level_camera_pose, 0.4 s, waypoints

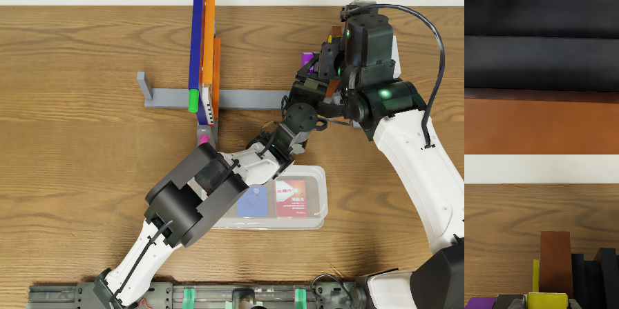R 210 630 442, 1 57 82, 100 0 -2, 16. L 183 715 449, 33 -4 94, 2 100 3, 48. Camera 890, 1 94 33, 100 -1 0
R552658361501557582600500498016 L546679362533496594502600503048

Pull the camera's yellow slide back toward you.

R552660356502557582600500498009 L547678362534498594500600502036
